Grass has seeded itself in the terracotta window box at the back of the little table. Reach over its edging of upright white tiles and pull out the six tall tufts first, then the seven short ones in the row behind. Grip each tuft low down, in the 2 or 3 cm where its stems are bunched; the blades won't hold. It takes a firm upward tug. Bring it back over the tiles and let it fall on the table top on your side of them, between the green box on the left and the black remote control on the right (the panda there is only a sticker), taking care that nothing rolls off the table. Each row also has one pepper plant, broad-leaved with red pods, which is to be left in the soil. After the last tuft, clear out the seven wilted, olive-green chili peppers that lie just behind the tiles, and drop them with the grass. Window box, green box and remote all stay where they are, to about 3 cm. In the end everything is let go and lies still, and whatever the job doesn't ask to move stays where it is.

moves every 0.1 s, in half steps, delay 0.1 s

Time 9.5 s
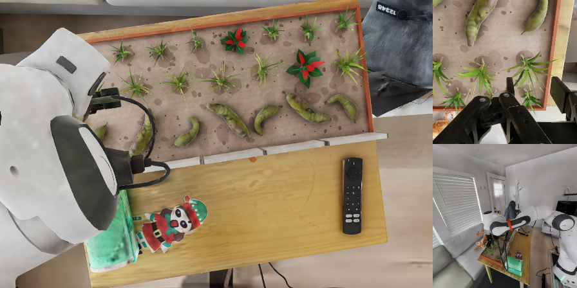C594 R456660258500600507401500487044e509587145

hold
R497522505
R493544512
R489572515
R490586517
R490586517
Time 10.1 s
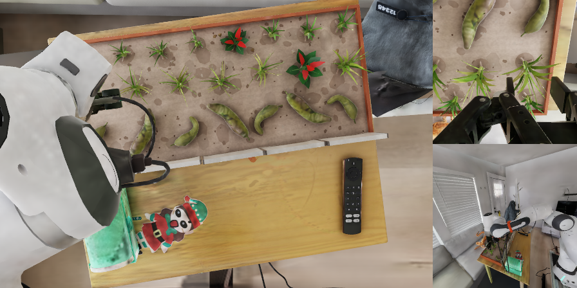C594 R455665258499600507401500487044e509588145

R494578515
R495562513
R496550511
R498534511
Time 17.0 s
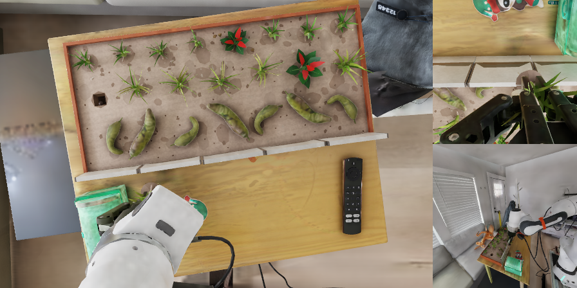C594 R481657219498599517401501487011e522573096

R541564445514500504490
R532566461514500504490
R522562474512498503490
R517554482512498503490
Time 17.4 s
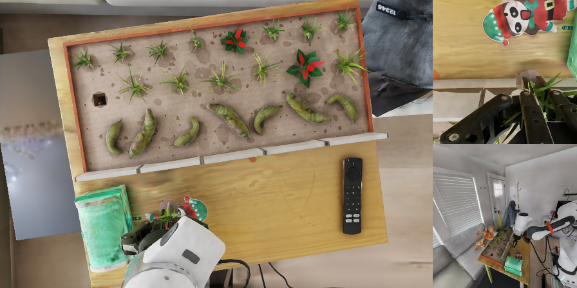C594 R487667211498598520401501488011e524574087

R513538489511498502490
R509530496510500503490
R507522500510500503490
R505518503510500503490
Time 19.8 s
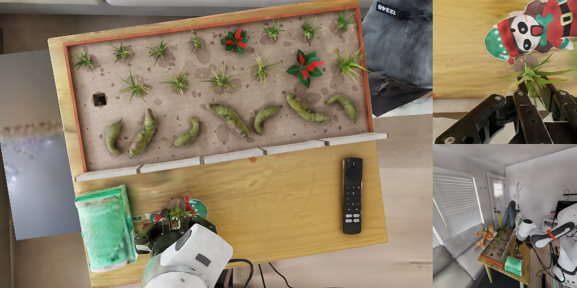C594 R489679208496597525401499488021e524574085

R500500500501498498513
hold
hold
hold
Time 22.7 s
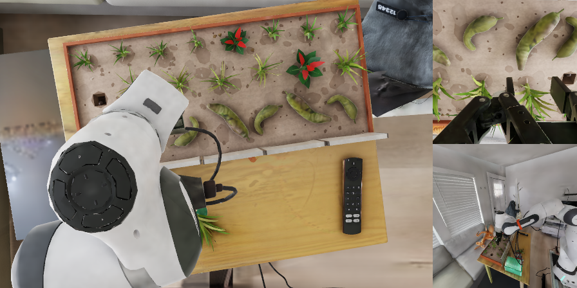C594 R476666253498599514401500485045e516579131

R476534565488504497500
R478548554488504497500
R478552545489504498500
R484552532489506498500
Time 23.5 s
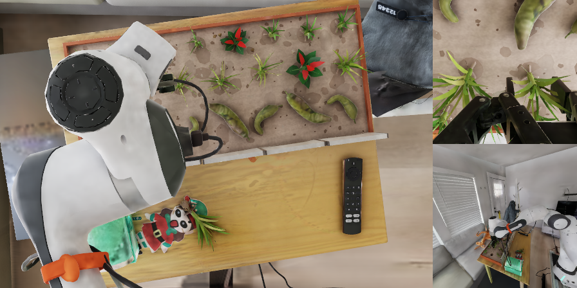C594 R473679264499600508401500485045e513589148

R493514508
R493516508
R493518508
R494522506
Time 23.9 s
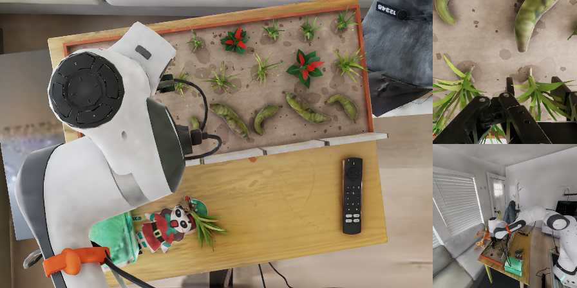C594 R473681264499600507401500485045e512589148

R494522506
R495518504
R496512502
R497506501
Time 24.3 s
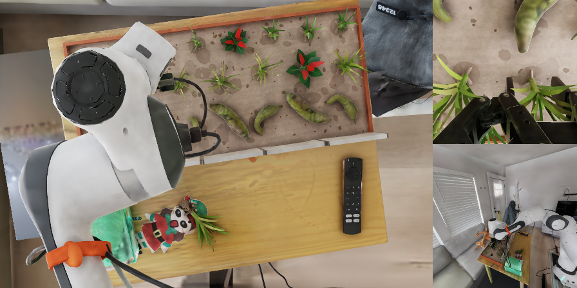C594 R472684265499600507401500485045e512590150

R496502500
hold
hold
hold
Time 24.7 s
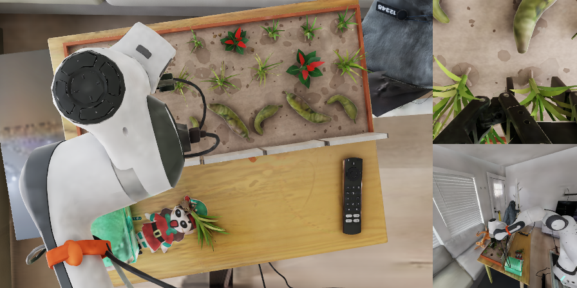C594 R472684265499600507401500486045e512590150

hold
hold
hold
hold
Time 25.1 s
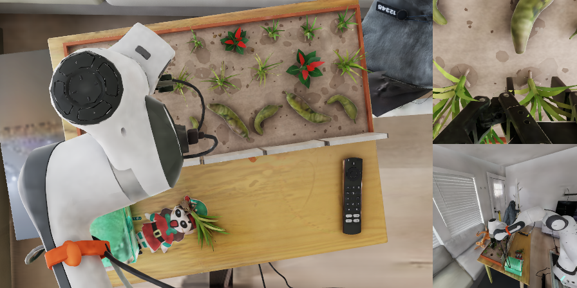C594 R472684265499600507401500488045e512590150

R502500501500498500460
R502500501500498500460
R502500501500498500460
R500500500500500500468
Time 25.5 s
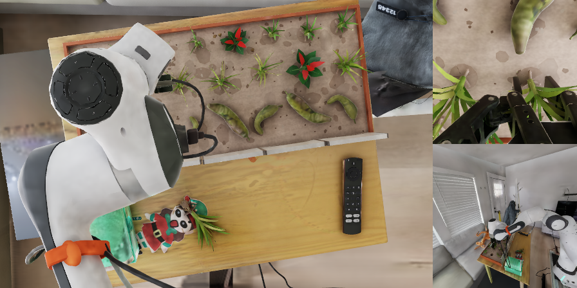C594 R472684265499600507401500487031e512590150

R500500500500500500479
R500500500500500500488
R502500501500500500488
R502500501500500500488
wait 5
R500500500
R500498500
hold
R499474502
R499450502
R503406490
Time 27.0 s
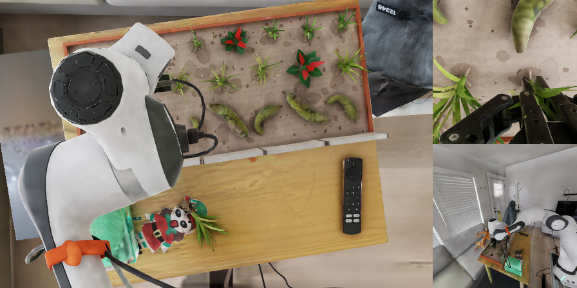C594 R472684265499600507401500487011e512590150

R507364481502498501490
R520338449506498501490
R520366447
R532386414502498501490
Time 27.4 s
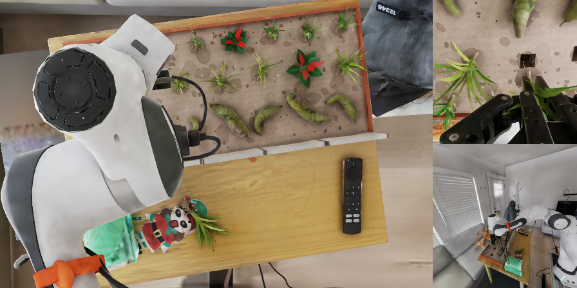C594 R472673266499600510401500488011e513588147

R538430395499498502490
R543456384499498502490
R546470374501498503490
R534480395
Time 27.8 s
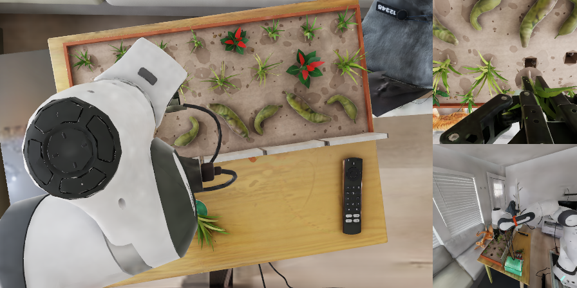C594 R478658256500599513401502488011e516580134

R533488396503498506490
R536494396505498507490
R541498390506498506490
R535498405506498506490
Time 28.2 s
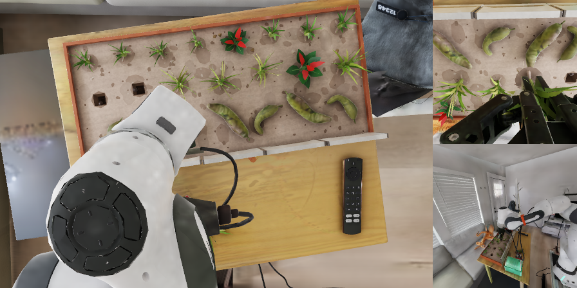C594 R483656245500599515401502488011e518576121

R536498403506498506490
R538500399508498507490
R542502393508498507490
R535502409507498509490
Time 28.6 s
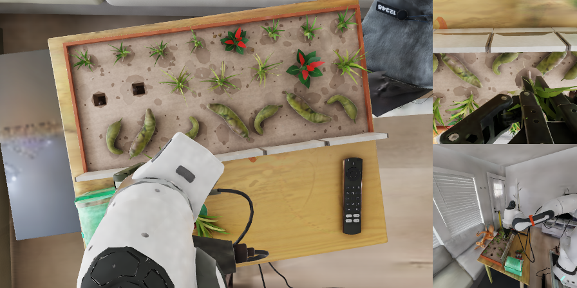C594 R488656234501598517401503488011e520573108

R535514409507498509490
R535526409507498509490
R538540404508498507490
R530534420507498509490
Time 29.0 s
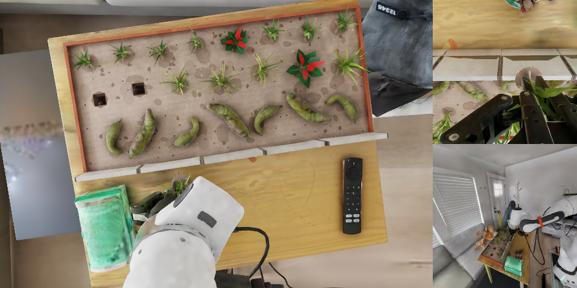C594 R493658223500598520401503488011e523573095

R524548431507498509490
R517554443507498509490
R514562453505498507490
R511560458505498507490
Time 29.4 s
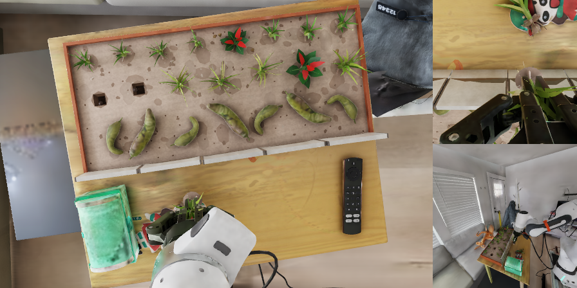C594 R497665215500597523401503488011e524574087

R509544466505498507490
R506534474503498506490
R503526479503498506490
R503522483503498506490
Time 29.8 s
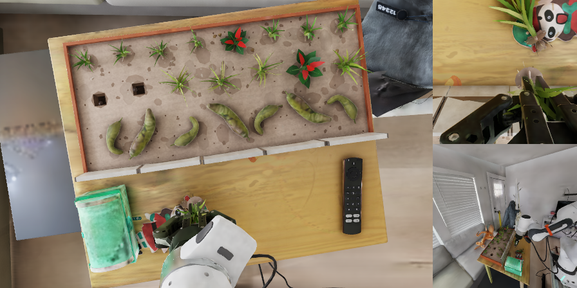C594 R498672212500597524401503488011e524574085

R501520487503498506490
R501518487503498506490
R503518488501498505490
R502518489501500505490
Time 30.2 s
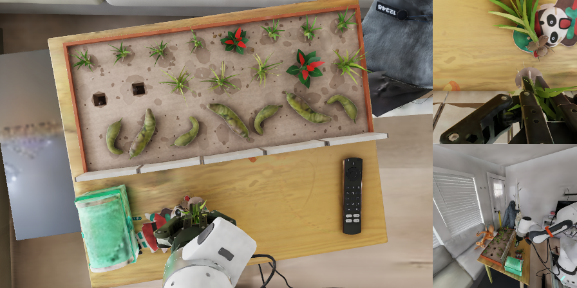C594 R498676211499597525401503487011e524574085

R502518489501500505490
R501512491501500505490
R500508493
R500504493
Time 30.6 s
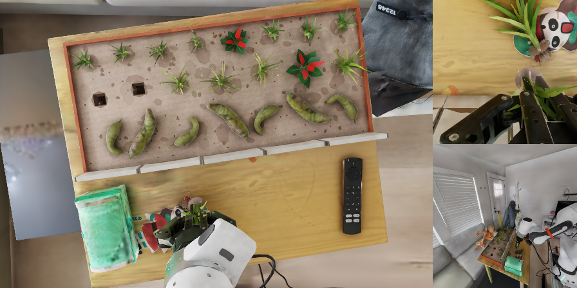C594 R498678210499597526401503487011e524574085

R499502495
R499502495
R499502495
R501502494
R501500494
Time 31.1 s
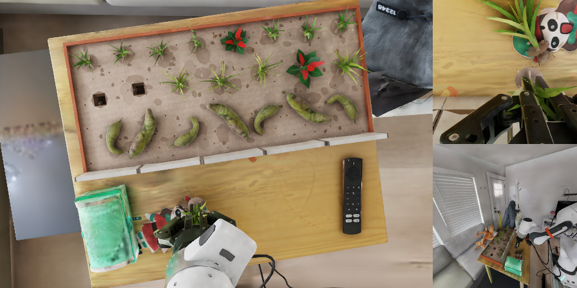C594 R498679210498597526401502488011e524574085

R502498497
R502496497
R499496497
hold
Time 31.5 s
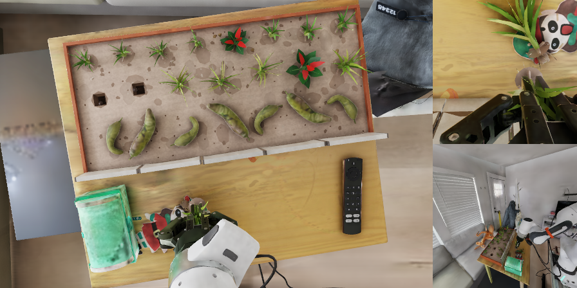C594 R498679210497597526401500488011e524574084

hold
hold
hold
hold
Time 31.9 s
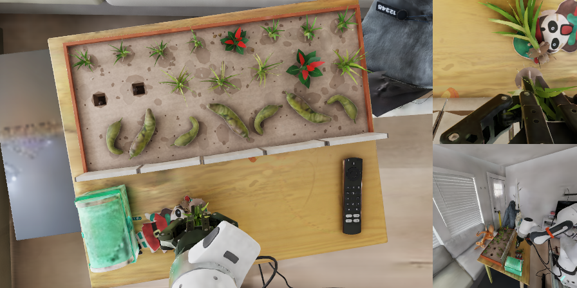C594 R498678210497596526401500487011e525574084

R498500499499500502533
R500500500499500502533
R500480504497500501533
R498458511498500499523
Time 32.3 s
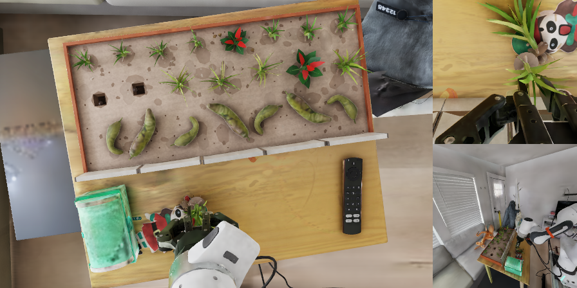C594 R498679210497596526401500487021e525574084

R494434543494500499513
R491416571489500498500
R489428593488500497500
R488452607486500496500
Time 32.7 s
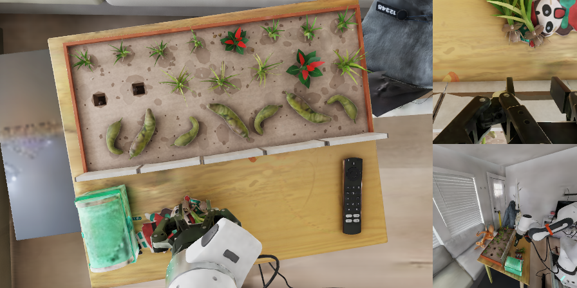C594 R497669214496596527401499487045e525574085

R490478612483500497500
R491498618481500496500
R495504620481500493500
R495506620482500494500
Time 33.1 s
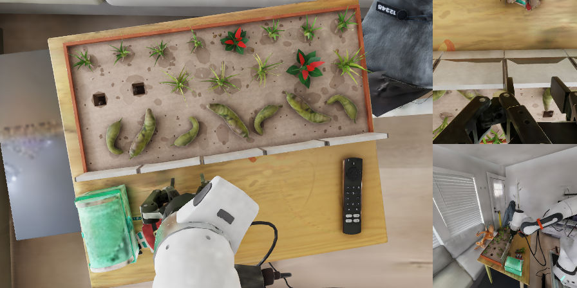C594 R494663227495597523401498487045e523573098

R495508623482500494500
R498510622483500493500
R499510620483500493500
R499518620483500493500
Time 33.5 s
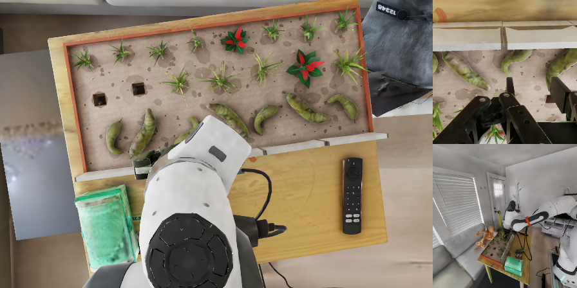C594 R492663242495598517401497487045e521574115

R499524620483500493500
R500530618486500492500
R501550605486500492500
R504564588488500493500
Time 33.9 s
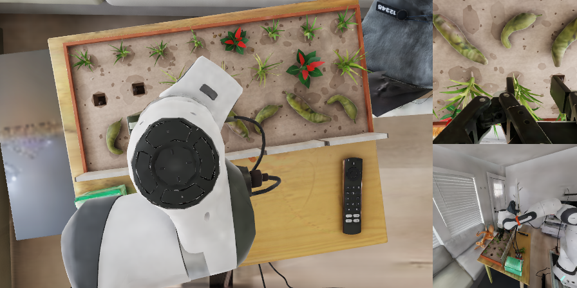C594 R490666256496599513401497487045e519579131

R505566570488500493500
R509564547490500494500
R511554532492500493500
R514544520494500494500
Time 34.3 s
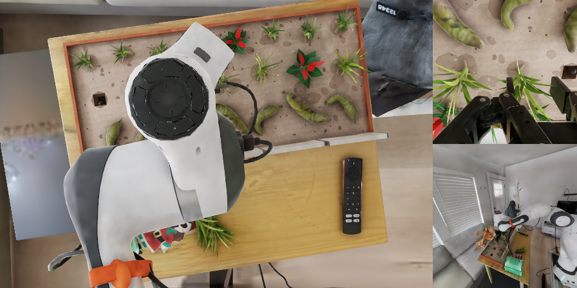C594 R489675264496600509401497486045e517585143

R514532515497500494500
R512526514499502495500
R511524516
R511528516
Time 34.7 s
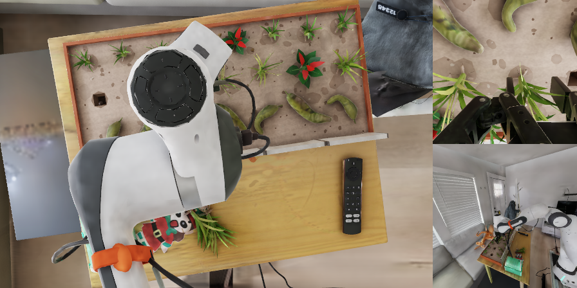C594 R489679264497600507401498486045e517586145

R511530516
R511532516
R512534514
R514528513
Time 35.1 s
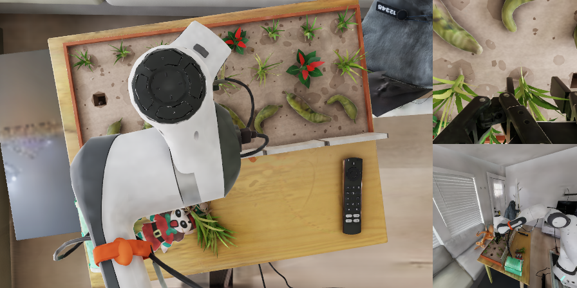C594 R489681265497600506401497486045e517587146

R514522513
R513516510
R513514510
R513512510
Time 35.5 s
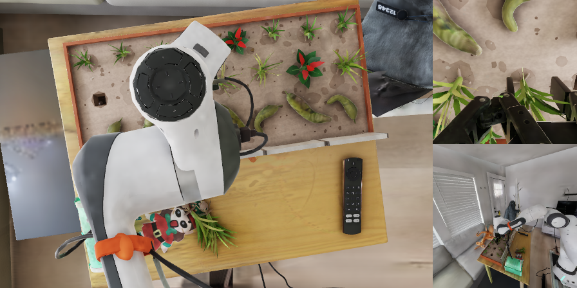C594 R489683265497600506401497486045e517587147

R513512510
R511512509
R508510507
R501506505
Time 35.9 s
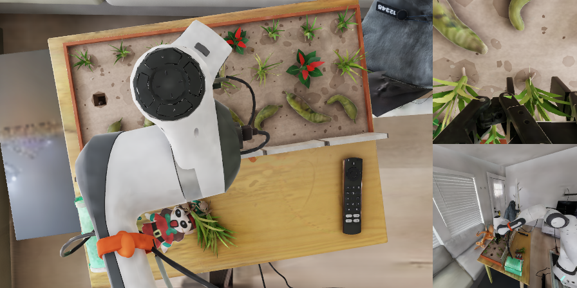C594 R491684266498600507401499486045e517588147

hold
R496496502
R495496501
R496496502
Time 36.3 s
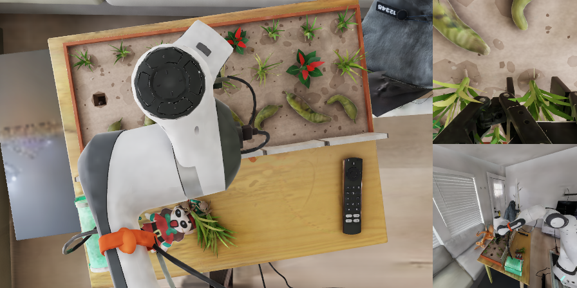C594 R491685266499600507401500487045e517588148

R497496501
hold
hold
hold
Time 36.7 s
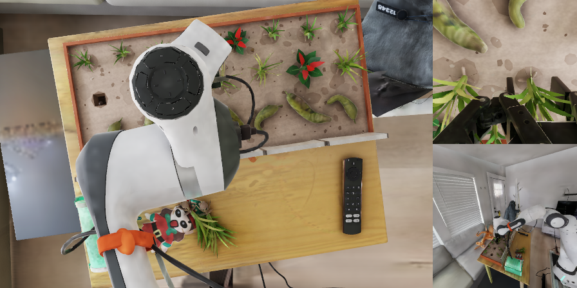C594 R491684266499600507401500487045e517588148

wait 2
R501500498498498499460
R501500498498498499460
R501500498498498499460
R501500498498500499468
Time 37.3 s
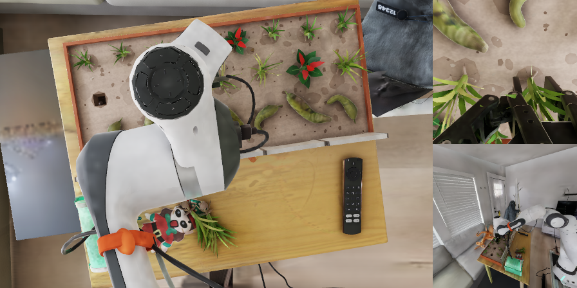C594 R491684267499600507401500487026e517588148

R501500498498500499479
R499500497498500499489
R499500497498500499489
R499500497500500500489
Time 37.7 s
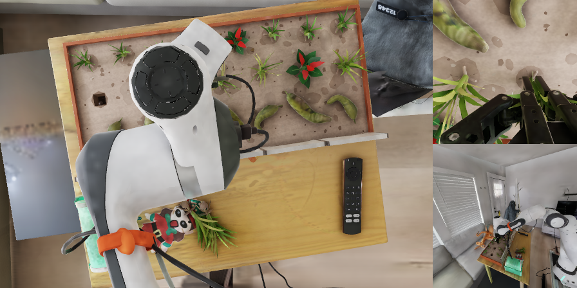C594 R491684267499600507401500487011e517588148

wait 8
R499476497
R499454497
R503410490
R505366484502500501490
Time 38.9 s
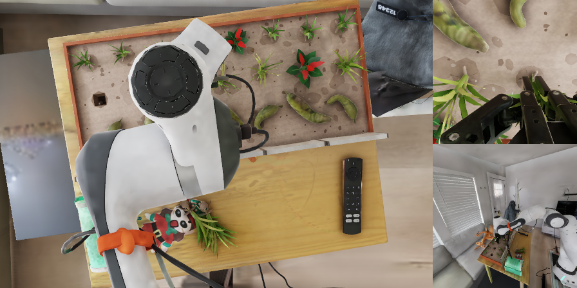C594 R491684266499600507401500487011e517588147

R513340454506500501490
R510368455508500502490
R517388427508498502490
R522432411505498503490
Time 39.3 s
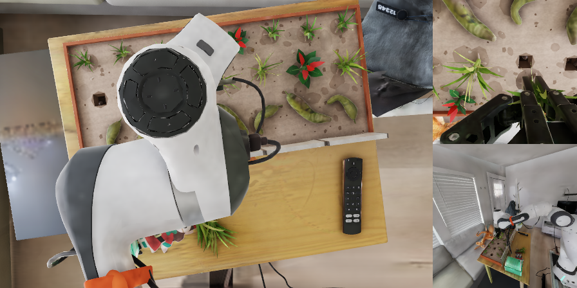C594 R492667265500600509401501488011e518584142

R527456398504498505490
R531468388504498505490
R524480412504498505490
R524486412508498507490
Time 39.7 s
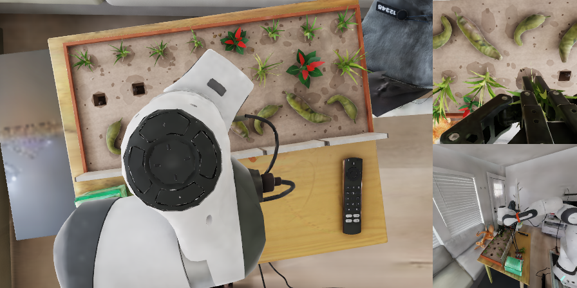C594 R495657254501599511401502488011e519578129

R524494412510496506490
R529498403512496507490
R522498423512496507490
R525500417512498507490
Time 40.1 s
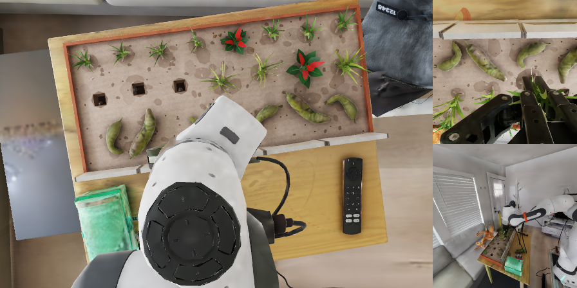C594 R498656242501599512401502488011e521574117

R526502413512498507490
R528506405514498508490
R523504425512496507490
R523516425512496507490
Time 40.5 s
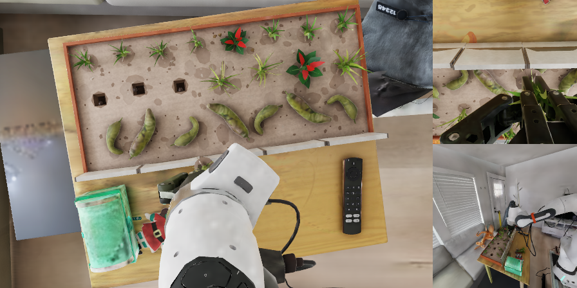C594 R502656229500599515401502488011e523573102

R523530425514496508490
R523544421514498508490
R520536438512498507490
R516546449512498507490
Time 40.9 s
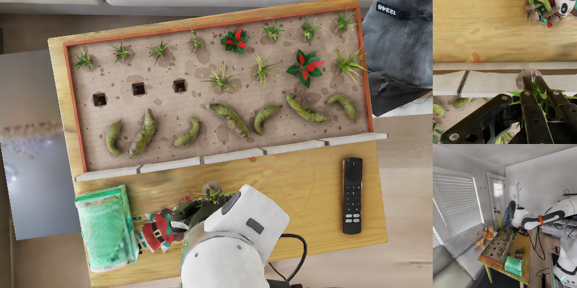C594 R505659220500598518401502488011e524573092

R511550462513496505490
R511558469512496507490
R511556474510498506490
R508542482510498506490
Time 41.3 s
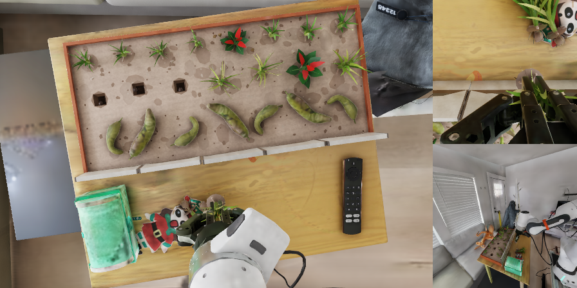C594 R507668213499598521401502488011e525574085

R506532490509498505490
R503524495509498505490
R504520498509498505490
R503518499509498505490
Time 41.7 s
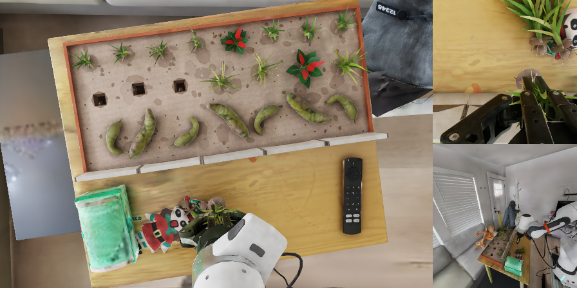C594 R507674211499598522401502488011e525574084

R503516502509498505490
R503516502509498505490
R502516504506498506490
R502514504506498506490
